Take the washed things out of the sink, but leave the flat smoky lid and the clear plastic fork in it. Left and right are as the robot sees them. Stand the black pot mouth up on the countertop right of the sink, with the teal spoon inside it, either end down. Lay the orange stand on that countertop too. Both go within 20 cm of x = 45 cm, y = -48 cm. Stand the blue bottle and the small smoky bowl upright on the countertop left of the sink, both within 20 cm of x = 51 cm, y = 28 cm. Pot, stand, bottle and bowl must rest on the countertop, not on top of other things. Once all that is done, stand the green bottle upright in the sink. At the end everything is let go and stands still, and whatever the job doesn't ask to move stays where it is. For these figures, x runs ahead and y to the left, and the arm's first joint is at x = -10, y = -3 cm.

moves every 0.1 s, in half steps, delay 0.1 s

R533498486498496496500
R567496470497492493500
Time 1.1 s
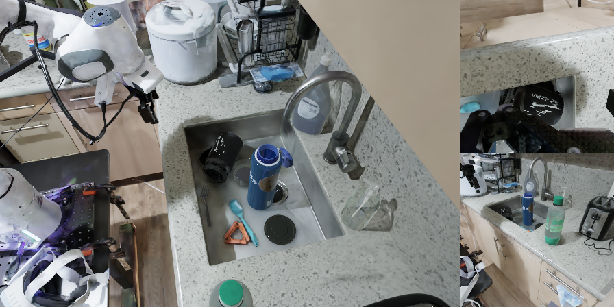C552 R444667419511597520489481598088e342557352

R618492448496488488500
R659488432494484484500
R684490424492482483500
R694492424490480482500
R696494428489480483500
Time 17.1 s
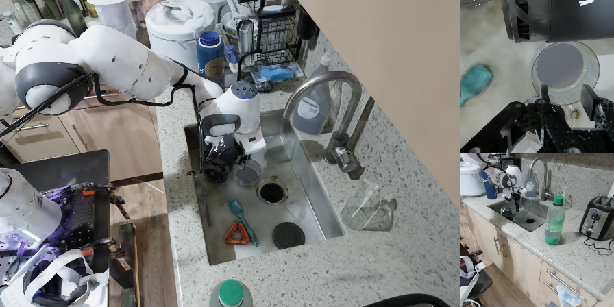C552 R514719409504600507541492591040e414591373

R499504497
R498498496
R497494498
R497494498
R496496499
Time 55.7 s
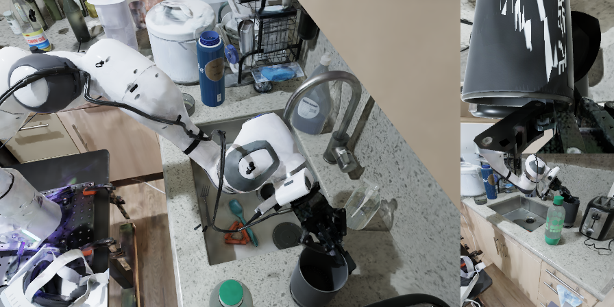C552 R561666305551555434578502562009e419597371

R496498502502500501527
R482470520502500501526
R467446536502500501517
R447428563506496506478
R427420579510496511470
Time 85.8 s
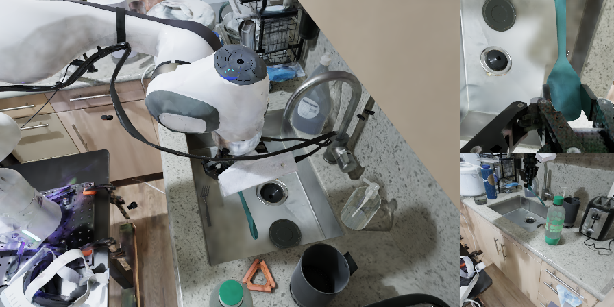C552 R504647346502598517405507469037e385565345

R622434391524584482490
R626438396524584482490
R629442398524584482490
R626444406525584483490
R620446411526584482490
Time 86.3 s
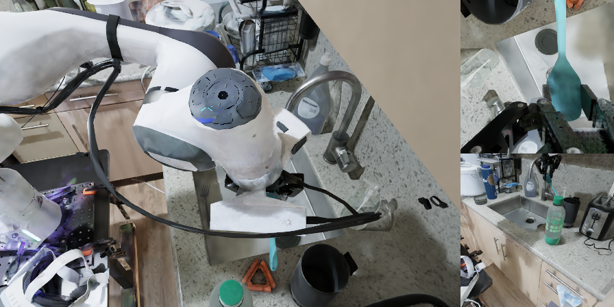C552 R525633323530592523407524527037e388568339

R609448421526582482490
R600450427526582482490
R588452438526582482490
R580454447525584480490
R570456460525584480490
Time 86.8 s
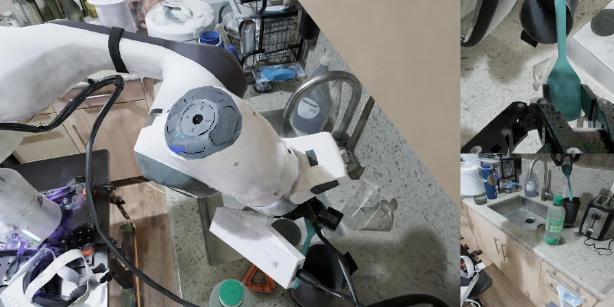C552 R541621308554583515438528573037e392570337

R563458470525582480490
R549466477524582482490
R536470481523582484490
R528476487523582484490
R520478492523582484490
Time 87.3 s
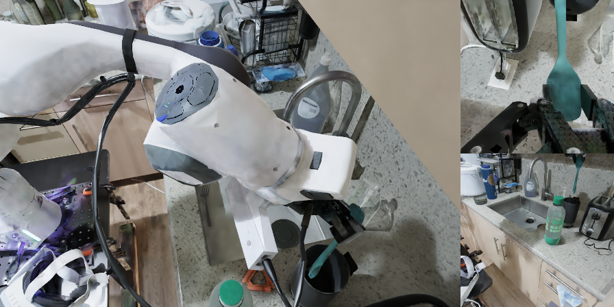C552 R551612302569573495488519598037e393570340

R514492493521584483490
R512506493522584481490
R511546495519576482490
R512582496517568485490
R513626499511546490490
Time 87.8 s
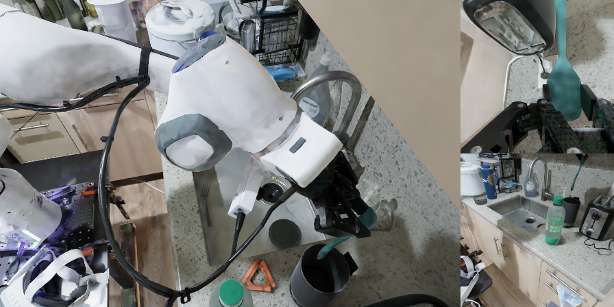C552 R553612300569567472534504594037e395571345

R514656500504528493490
R512664500499514497490
R510664499496506499490
R508642503
R508624505
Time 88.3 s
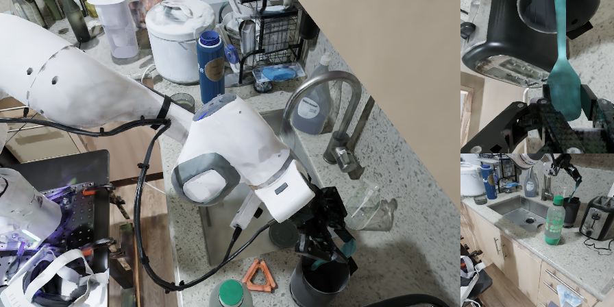C552 R553639299566566465549498587037e401575349

R509598508
R510580511
R511560512
R511546512
R511528512
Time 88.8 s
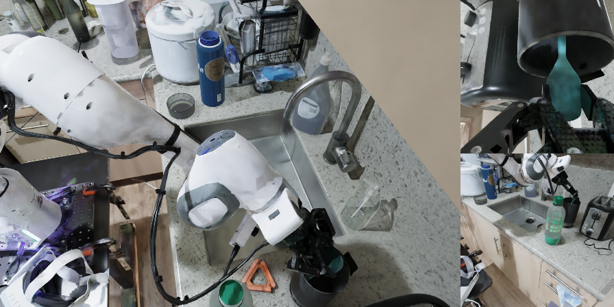C552 R553656299566566465549498587037e407580350

R510516511
R510508511
R510506511
R510506511
R510506511
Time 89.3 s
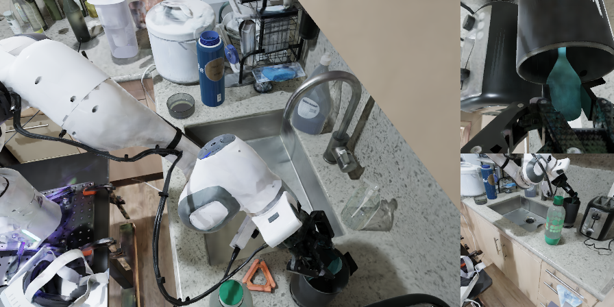C552 R553658299566566464549498587037e408581350

R509506508
R508506505
R507504500
R508500496
R506500494
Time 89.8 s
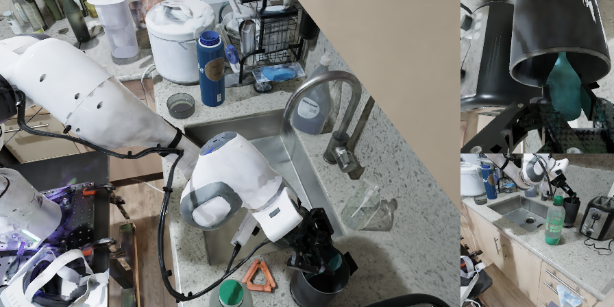C552 R554659301566566464548500588037e409581352

R503500495
hold
hold
hold
hold
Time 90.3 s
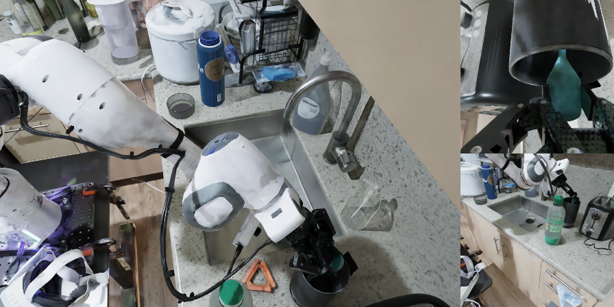C552 R555659300566565463549500587037e409582352

hold
R497498501502500501523
R497498501502500501523
R490468508502500501523
R481436514503500499517
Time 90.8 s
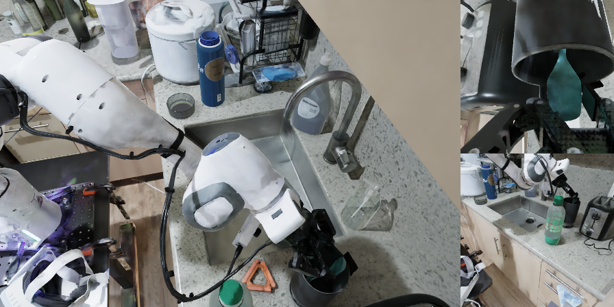C552 R554658300566566463549501587047e409581351

R459398519503486507536
R435370522503472514528
R397378507505458522527
R398412502504464519518
R375438494503458521509
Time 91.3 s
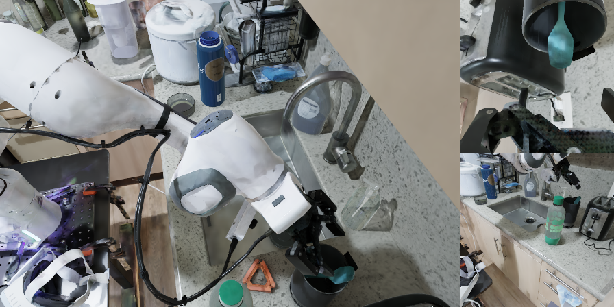C552 R548639298565570471539502592088e398573345

R396474506501466517500
R375492497503458521500
R353498483502454523500
R327498468504446527500
R311492457503442528500
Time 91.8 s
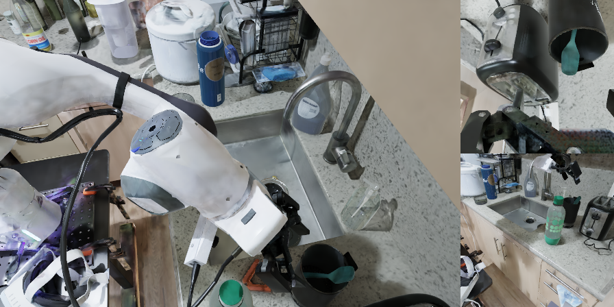C552 R529635292560579488516503599088e382565341

R311490460503438528500
R319490465503436528500
R355496477503444521500
R390500485503454517500
R438502500504470508500
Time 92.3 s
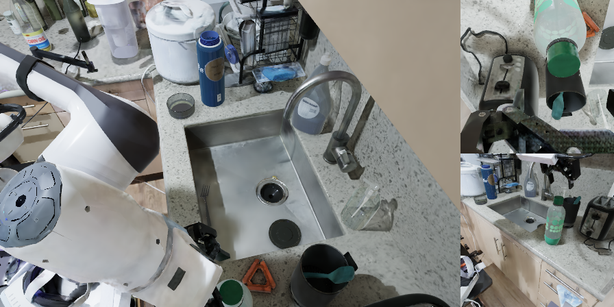C552 R500632282545589506483502599088e370560341

R475502510503482502500
R494500513504490498500
R501500513502492497500
R502498511503494495500
R503498509503494495500
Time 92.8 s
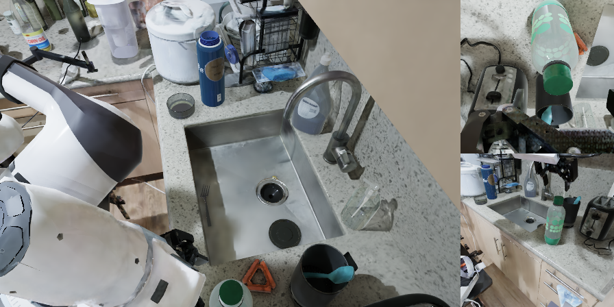C552 R494633282540591510475500597088e368560341

R502498508
R499500504
hold
hold
hold
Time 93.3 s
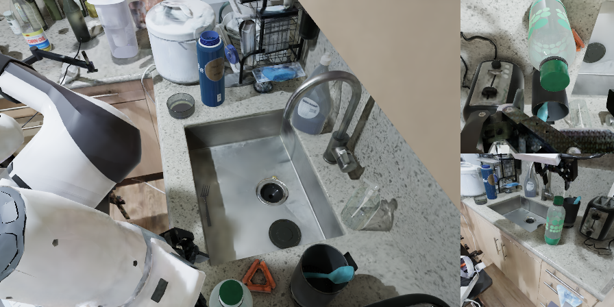C552 R495632282542590513473499596088e368560341

hold
hold
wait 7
R509520501
R519542500
R529562500
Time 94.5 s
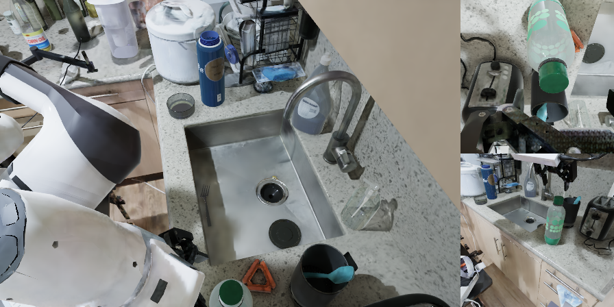C552 R494634283542590513472498596088e369560341

R540574497
R541572496
R541566496
R537550495
R532536495
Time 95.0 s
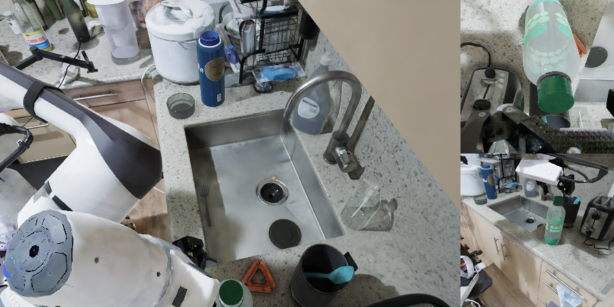C552 R498645284541590514473498596088e372561339

R526522493
R522512493
R519508493497502498460
R519506493497500498460
R518506495497500498460
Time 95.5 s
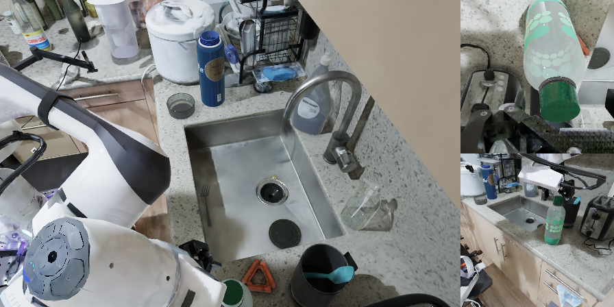C552 R500648284541590513473499596076e375562339

R515506495498500499460
R512506496498500499460
R508502496500500500460
R506498494500500500460
R502498497500500500460
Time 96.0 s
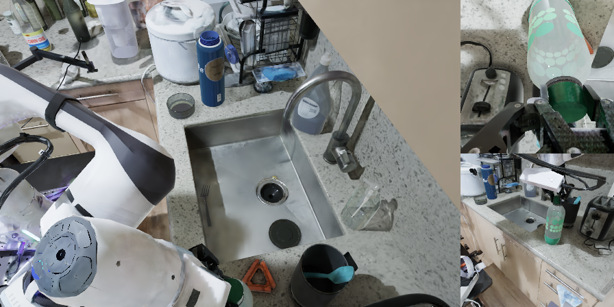C552 R501649284542590512473500596041e375562338

R502498497500500500460
R499498497500500500460
hold
hold
hold
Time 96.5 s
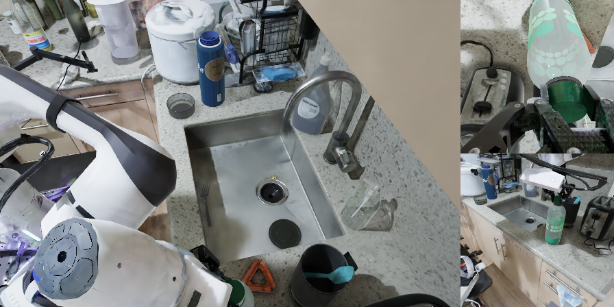C552 R502649284542590512473500596041e376562338

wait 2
R506472509
R513446516
R530418549
R542400578
R543410617
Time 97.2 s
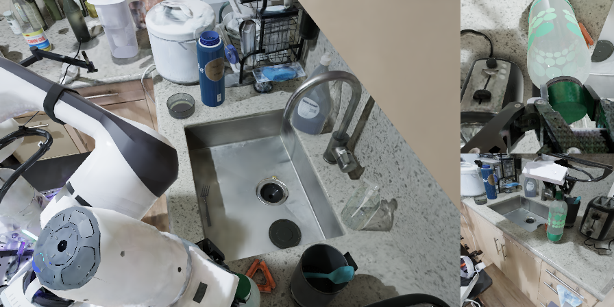C552 R506641287543589512472500596041e376562339

R538428642
R522462656
R508488659501504506490
R496516655499506504490
R487534652498506503490
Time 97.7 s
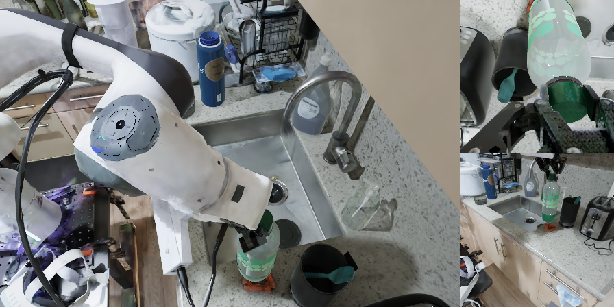C552 R515632316542590515470499595041e375561345

R481554645497508501490
R476566642497508501490
R474588627497506501490
R473604611496506499490
R474624583496506499490
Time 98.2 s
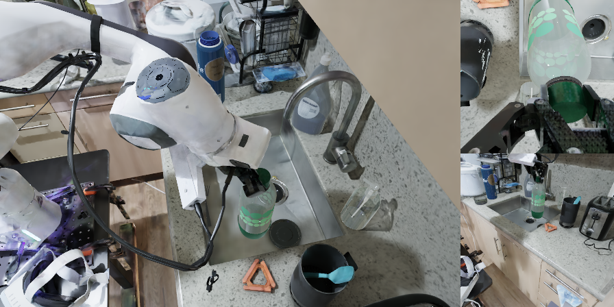C552 R516645344541590515470498595041e375561349

R479640565496506499490
R484646540497506501490
R489648521497506501490
R490634508498506499490
R493618503
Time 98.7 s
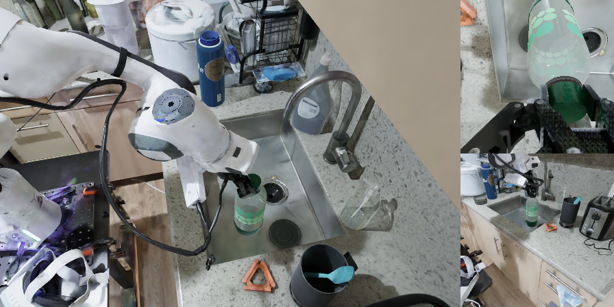C552 R514671352541590513472499596041e381563349

R493594503
R493574503
R492552504
R492538504
R492520504
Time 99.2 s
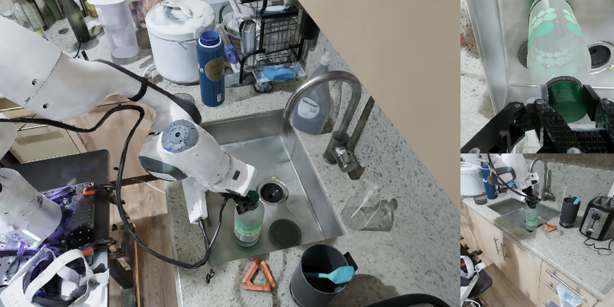C552 R514686352541590512473499596041e390567348

R491508503
R491502503
R489502502
R489502502
R489502502
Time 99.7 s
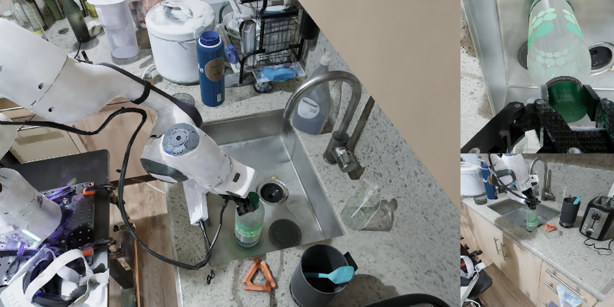C552 R514687352542590512473499596041e391568348

R489502502
R489502502
R487502501
R487502501
R490502501
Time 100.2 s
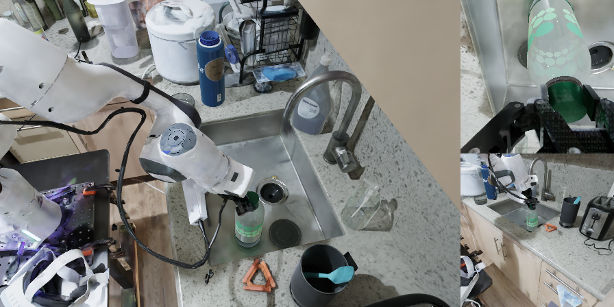C552 R514687353543590512473500596041e391568348

R493500500
R494502498
R496502499
hold
hold
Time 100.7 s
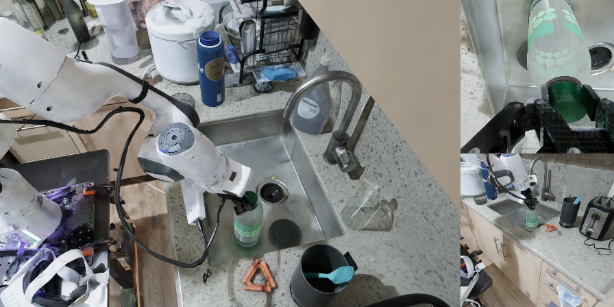C552 R513687353543590512473500596041e390567348

hold
R498500499499500502540
R498500499499500502540
R491464496501500503540
R484424495500500500540
R479372491501500498531
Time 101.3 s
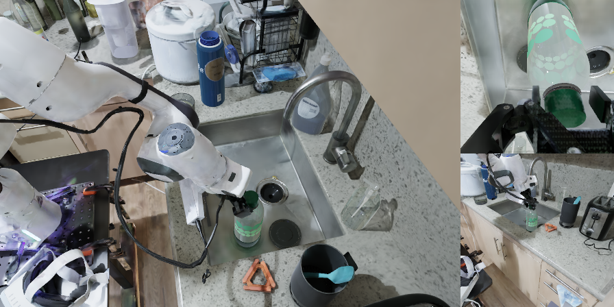C552 R512686352541590512473499596066e387566349

R471336490499500497522
R468346491499502497513
R469370492
R478424493
R488466492
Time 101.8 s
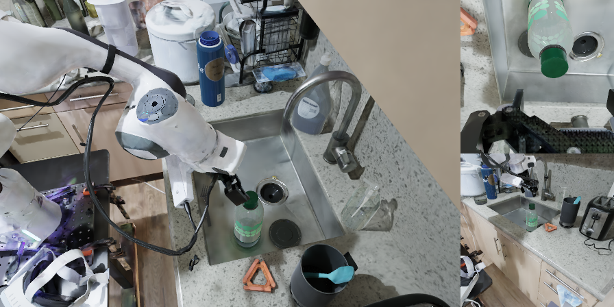C552 R508663352542590514472499596088e374560351

R498492492
R504502491
R508498491
R510496492
R511494495
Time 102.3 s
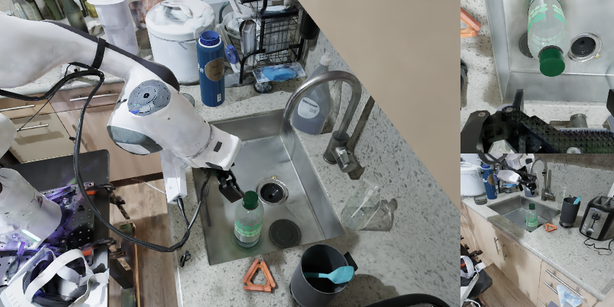C552 R506661351542590513473499596088e370559352

R511494498
R510494499
R511496502
R509498501
R508500503
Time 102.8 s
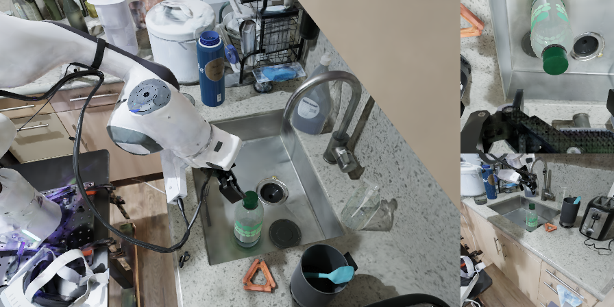C552 R506660351542590512473500596088e370559352

R505502503
R503504502
R502504501
hold
hold
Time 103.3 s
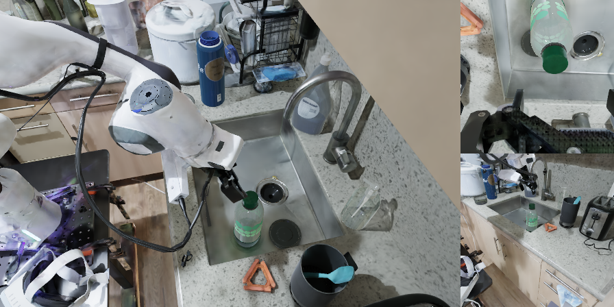C552 R507661351542590512473500596088e371559352

hold
hold
hold
hold
hold
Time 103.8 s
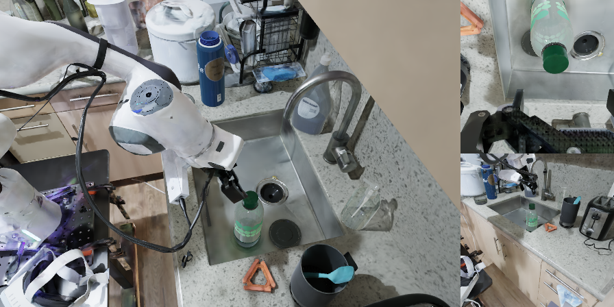C552 R507661351542590512473500596088e371560352

hold
hold
hold
hold
hold
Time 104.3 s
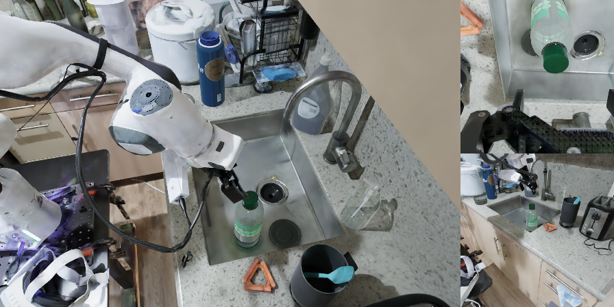C552 R507660351542590512473500596088e371560352

hold
hold
